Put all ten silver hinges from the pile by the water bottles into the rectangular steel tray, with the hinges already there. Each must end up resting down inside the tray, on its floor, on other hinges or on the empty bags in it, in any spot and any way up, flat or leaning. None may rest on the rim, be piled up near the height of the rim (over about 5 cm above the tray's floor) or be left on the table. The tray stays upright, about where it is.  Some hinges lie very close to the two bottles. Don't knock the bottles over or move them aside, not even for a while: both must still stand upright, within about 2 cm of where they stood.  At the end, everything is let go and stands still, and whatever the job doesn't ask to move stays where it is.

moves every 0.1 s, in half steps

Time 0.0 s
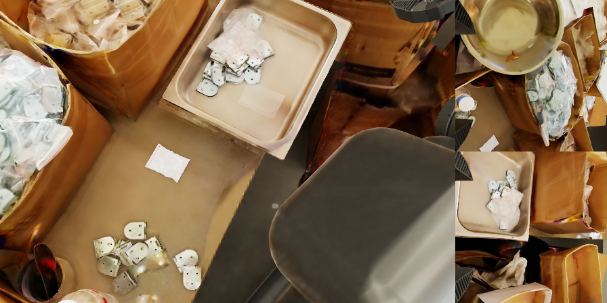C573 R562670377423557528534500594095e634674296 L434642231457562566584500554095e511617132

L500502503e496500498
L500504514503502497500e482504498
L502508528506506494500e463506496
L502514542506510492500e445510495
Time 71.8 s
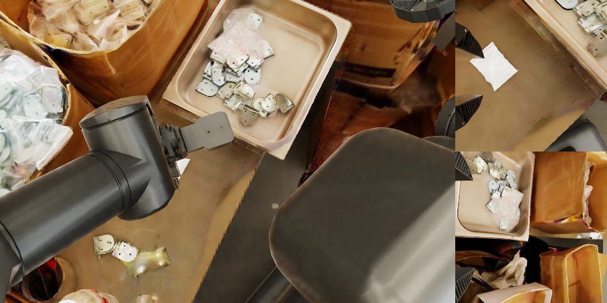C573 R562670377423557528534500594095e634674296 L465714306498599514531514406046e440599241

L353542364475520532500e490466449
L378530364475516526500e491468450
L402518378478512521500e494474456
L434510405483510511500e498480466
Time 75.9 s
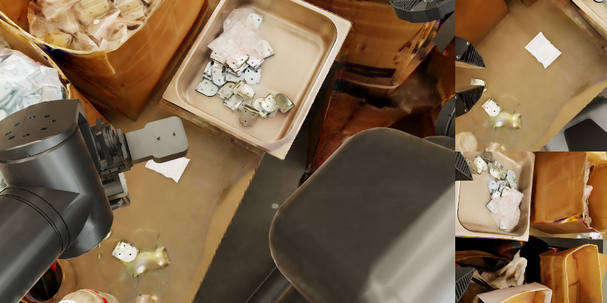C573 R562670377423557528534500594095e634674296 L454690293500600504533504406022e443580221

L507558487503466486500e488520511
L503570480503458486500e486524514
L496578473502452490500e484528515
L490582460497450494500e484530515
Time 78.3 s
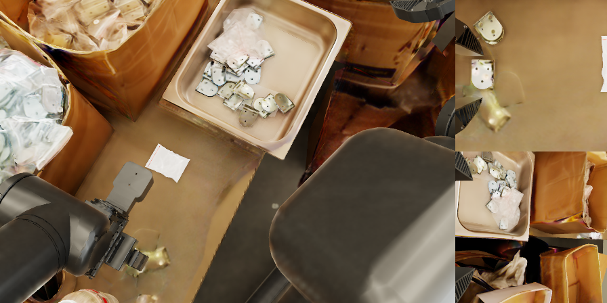C573 R562670377423557528534500594095e634674296 L450724272501600500589499454052e436594227

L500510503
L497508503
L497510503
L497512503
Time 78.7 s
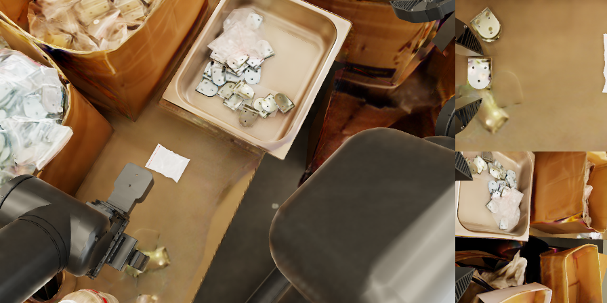C573 R562670377423557528534500594095e634674296 L451726272501600500589499454052e436596228

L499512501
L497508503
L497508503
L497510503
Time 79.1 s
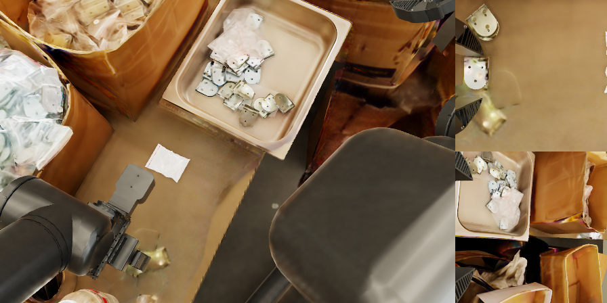C573 R562670377423557528534500594095e634674296 L451728272501600500589499454052e435597229

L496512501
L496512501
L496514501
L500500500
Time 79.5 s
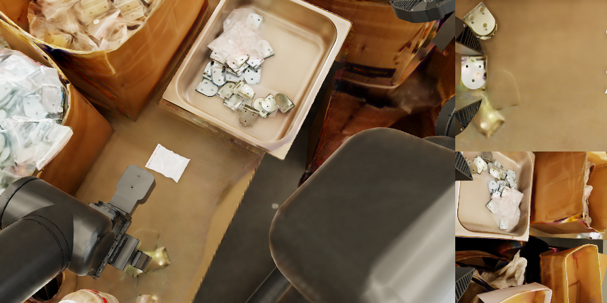C573 R562670377423557528534500594095e634674296 L451729272501600500589499454055e435598229

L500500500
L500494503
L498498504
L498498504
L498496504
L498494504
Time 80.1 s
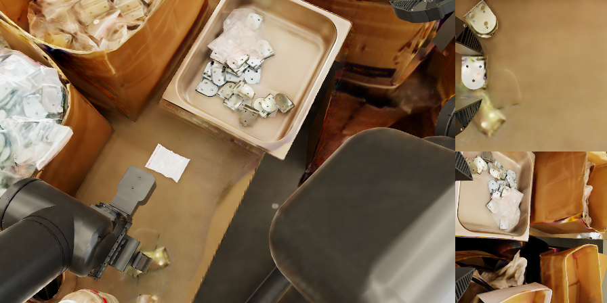C573 R562670377423557528534500594095e634674296 L451729272501600500589499454055e435598229

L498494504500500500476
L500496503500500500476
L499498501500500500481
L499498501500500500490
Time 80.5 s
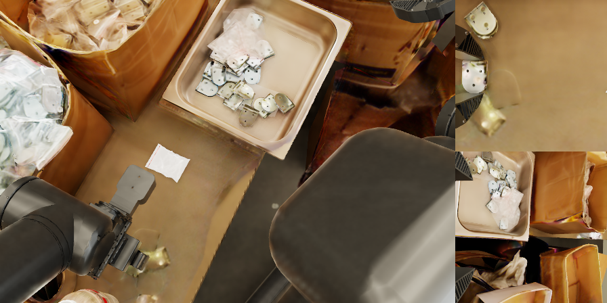C573 R562670377423557528534500594095e634674296 L451728272501600499589499454041e435597229

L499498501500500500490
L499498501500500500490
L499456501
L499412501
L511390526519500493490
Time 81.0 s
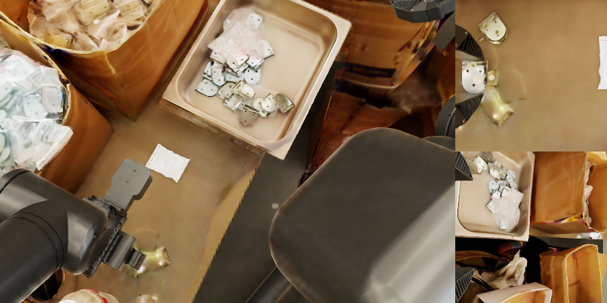C573 R562670377423557528534500594095e634674296 L451717272503600501589498454041e437591224

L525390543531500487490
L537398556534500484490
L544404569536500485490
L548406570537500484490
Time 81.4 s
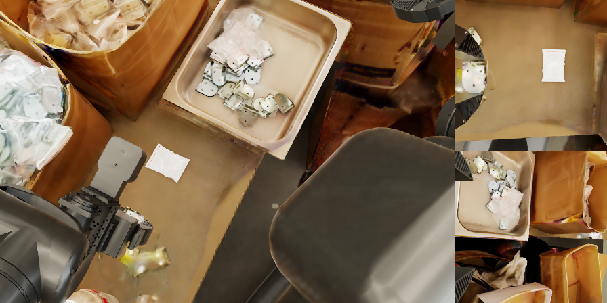C573 R562670377423557528534500594095e634674296 L459697284513596525589499454041e438585207

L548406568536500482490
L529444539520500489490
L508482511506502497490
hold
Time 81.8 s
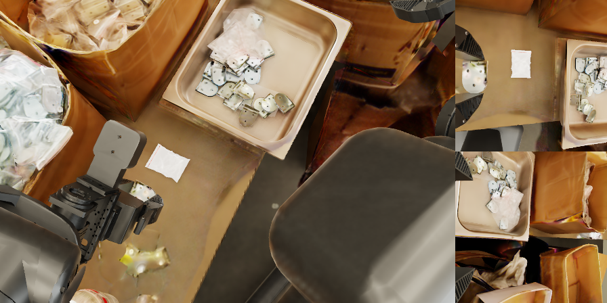C573 R562670377423557528534500594095e634674296 L464688291519591536589499454041e438585201

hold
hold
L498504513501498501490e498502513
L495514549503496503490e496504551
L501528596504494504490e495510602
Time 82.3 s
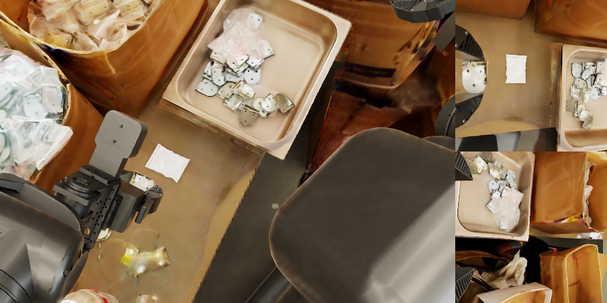C573 R562670377423557528534500594095e634674296 L463689298517591538590502456041e438586209

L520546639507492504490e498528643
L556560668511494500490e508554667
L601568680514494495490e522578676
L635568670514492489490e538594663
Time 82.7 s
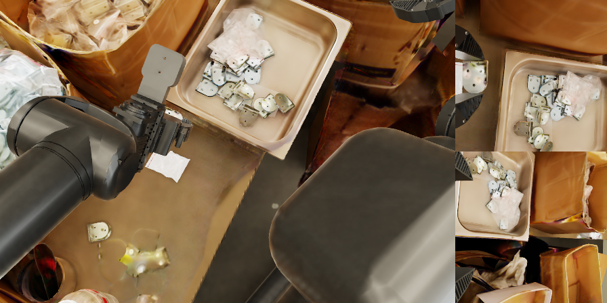C573 R562670377423557528534500594095e634674296 L476700332514587547592506462041e441596240

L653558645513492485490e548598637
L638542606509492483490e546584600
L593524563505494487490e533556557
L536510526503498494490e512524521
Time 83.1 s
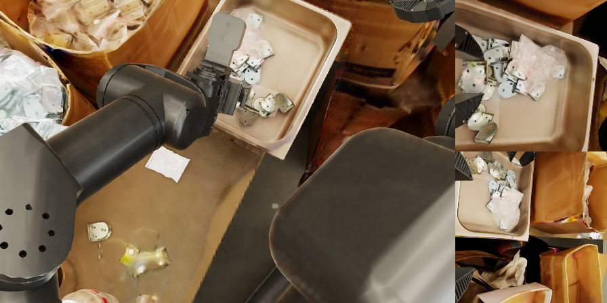C573 R562670377423557528534500594095e634674296 L499708350519583552594500466041e449610259

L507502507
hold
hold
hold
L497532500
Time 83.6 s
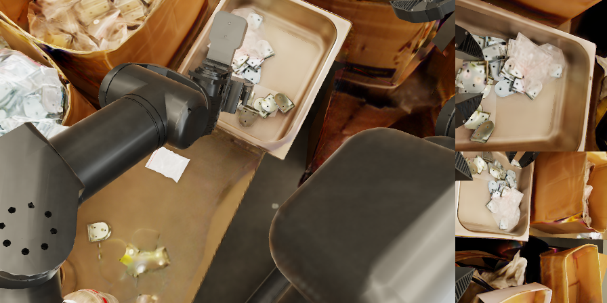C573 R562670377423557528534500594095e634674296 L499708351519583553594500466041e449611259

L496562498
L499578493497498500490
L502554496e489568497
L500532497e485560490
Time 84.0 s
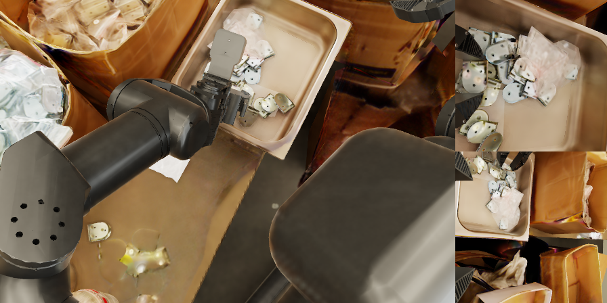C573 R562670377423557528534500594095e634674296 L498720351518583552594501466041e448620260

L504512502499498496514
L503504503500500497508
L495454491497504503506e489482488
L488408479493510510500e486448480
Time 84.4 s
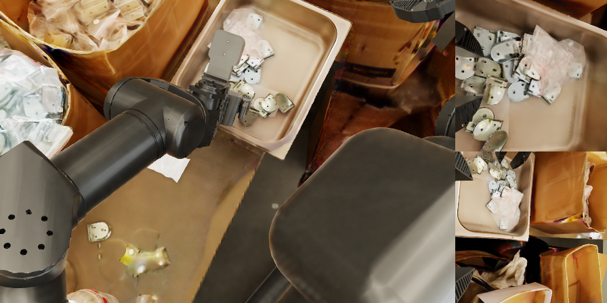C573 R562670377423557528534500594095e634674296 L497717348518585549593501464048e446621258

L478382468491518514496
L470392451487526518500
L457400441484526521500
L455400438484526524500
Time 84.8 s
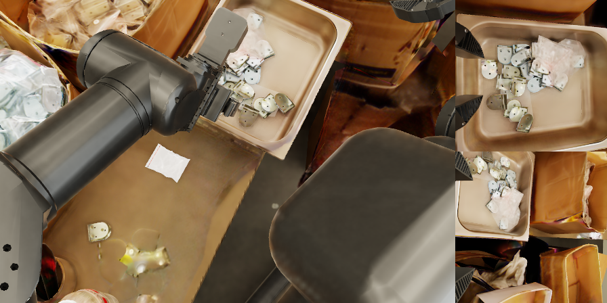C573 R562670377423557528534500594095e634674296 L491696337515592536585507448046e446603253

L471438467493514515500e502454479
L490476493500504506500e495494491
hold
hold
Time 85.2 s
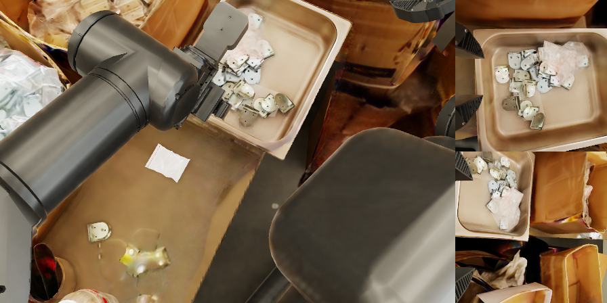C573 R562670377423557528534500594095e634674296 L488691335512593534583510445046e447598251

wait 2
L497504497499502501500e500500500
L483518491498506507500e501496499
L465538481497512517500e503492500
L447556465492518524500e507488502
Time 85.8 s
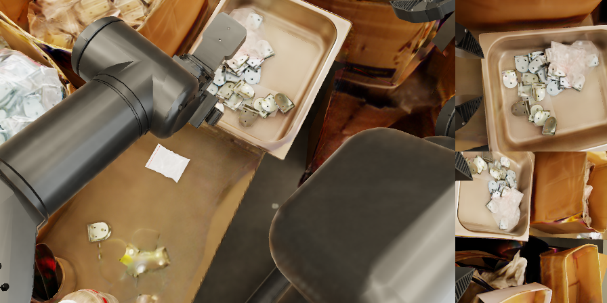C573 R562670377423557528534500594095e634674296 L484696332507594532578515439046e447597251

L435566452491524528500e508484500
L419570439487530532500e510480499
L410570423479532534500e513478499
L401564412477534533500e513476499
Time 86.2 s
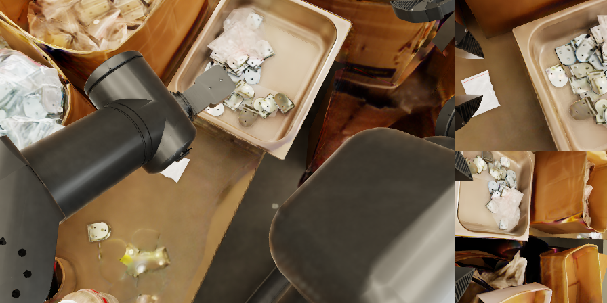C573 R562670377423557528534500594095e634674296 L467709320492597523558523422046e449594251

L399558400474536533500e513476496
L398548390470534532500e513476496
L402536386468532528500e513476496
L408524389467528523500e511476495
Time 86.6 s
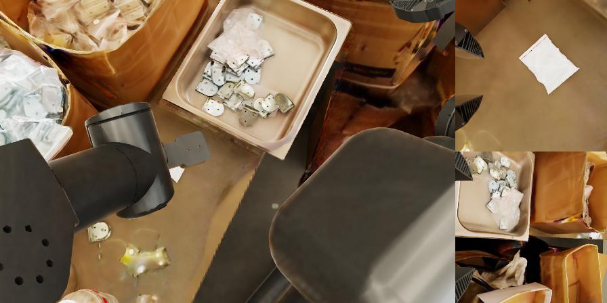C573 R562670377423557528534500594095e634674296 L448718299475597507531514406046e451590250

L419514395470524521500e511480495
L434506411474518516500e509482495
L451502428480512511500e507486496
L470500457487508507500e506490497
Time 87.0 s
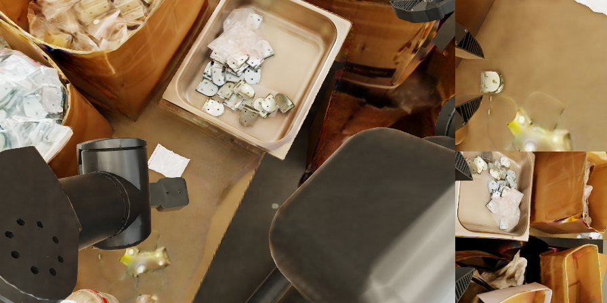C573 R562670377423557528534500594095e634674296 L436720283466594495519501402046e452587249

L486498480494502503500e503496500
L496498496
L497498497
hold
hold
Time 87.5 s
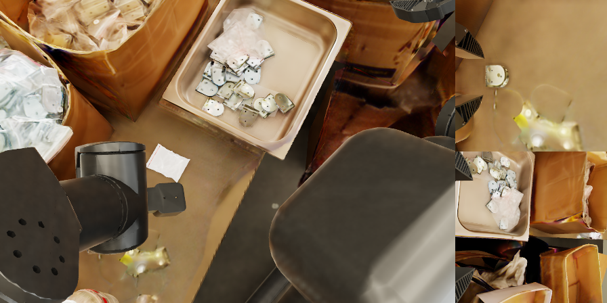C573 R562670377423557528534500594095e634674296 L435720281465593494518500402046e453586249

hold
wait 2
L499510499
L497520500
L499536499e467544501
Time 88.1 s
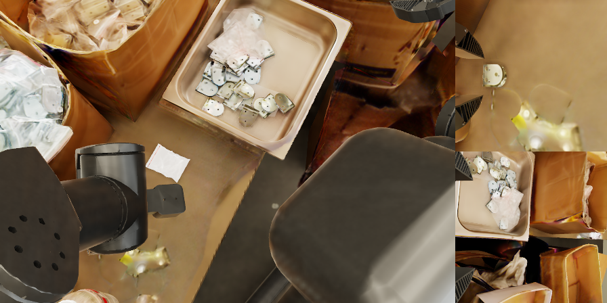C573 R562670377423557528534500594095e634674296 L434722281465593494518500402046e452588249

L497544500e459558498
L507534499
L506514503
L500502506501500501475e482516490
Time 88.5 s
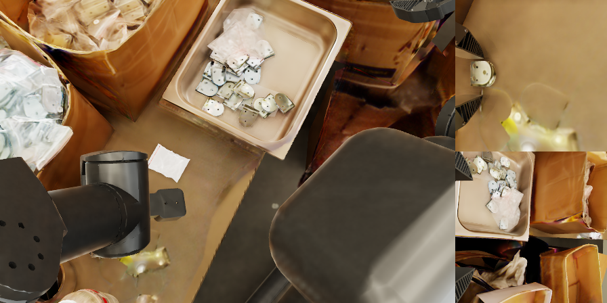C573 R562670377423557528534500594095e634674296 L434727281464593493518500402043e447594249

L501502504501500501475e483516488
L508504500500500497481
L506502500499500499490
L501502499500500500490
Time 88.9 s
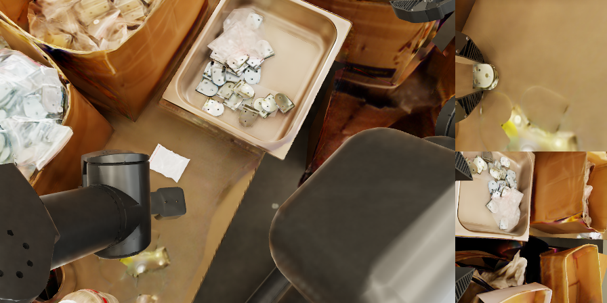C573 R562670377423557528534500594095e634674296 L434727281464593494518500402032e446595247

L501502499500500500490
L501458499
L501414499
L517386517509494489490e491430412
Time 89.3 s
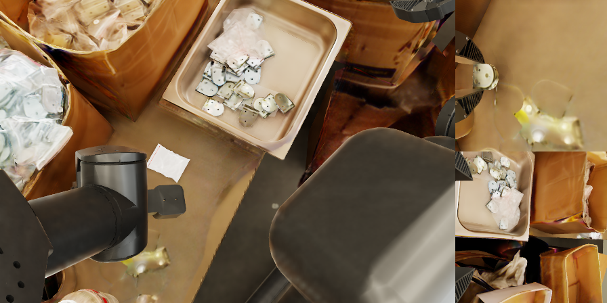C573 R562670377423557528534500594095e634674296 L436717280467594492519499402032e446588242

L539388523515490475490e478444388
L559396532518488469490
L569400537516488468490
L573402538516488468490
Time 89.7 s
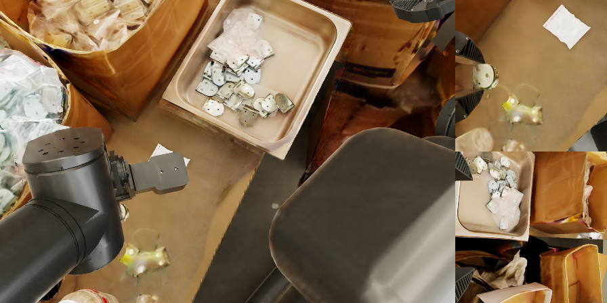C573 R562670377423557528534500594095e634674296 L449697285490600499528502404032e444580224

L571402537518486469490
L539438526512492483490
L507476513
L497496503
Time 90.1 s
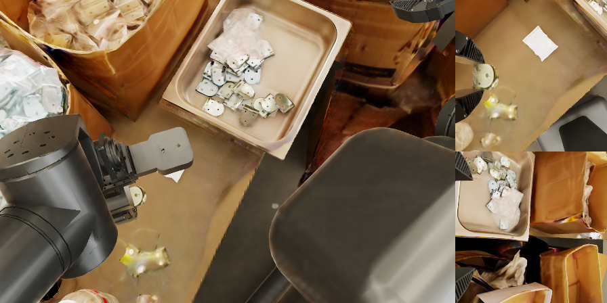C573 R562670377423557528534500594095e634674296 L457687289501600505533504406032e444578217

L497498503
L497496503
L496498501
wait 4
L510506513503500497490e500504511
L539522552507498487490e496516542
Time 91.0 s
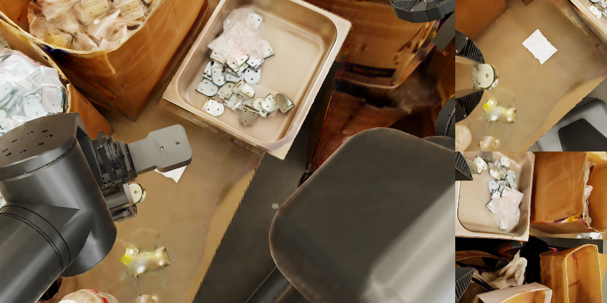C573 R562670377423557528534500594095e634674296 L458688291503600507534506406032e443580219

L583544601515494475490e493538585
L626558643522488462490e492564613
L662560666525484451490e497588627
L684554675525478445490e509608630
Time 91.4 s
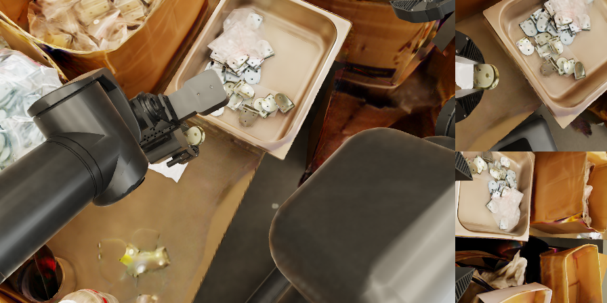C573 R562670377423557528534500594095e634674296 L484698322528592525546510412032e443592240

L687540670522470445490e520616619
L674524647518468449490e529612600
L638510612512470458490e530592571
L586504567506480472490e520560541
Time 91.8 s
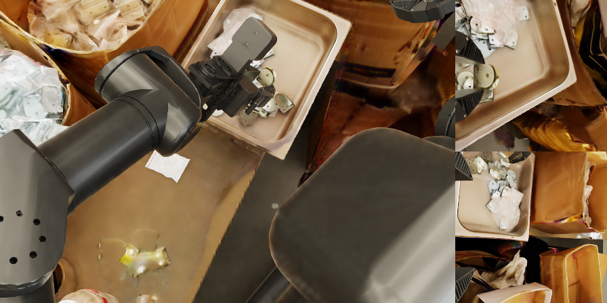C573 R562670377423557528534500594095e634674296 L515702348548576544566502425032e447611258

L536502526502494487490e510526516
L510500507
hold
L504500499
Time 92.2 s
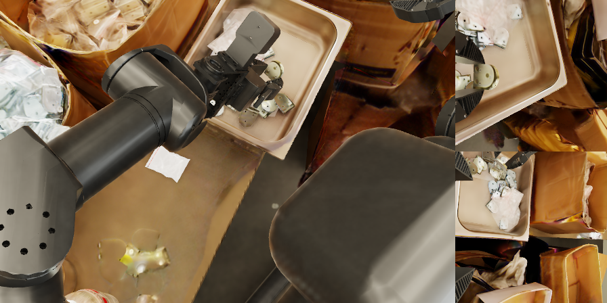C573 R562670377423557528534500594095e634674296 L517702351550574545567500426032e449615260

L504500499
L504500499
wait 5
L500530500
L500560500
L497580497497498503490
L497578497e497576503
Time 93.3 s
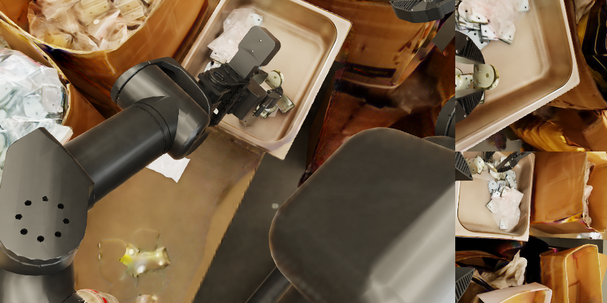C573 R562670377423557528534500594095e634674296 L518713351549575545567501425032e449621261

L499554499e492568494
L500528500
L497508506501498499514
L496504504501498499508
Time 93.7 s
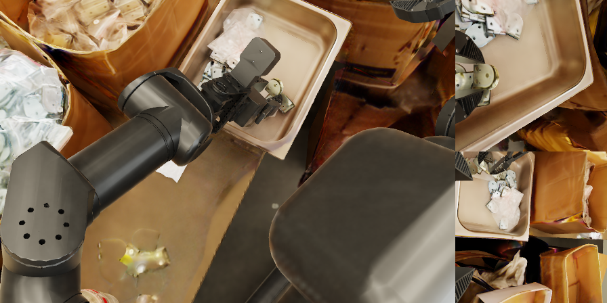C573 R562670377423557528534500594095e634674296 L519719350550574544567500426035e448628260

L487456493500498500505e478494477
L481410483e464466462
L475384468503500500536
L466392450503500500536
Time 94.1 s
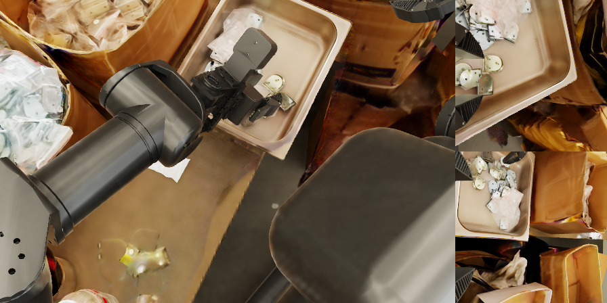C573 R562670377423557528534500594095e634674296 L515703344550575544567499426054e442622253

L455402438501498501528
L455404435501500501512
L473442463
L490480490
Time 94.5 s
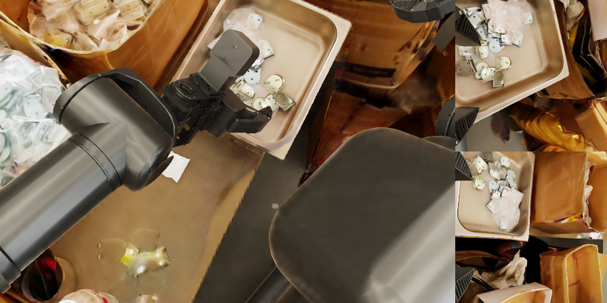C573 R562670377423557528534500594095e634674296 L508689335549574545567500426074e435612241

hold
hold
hold
hold
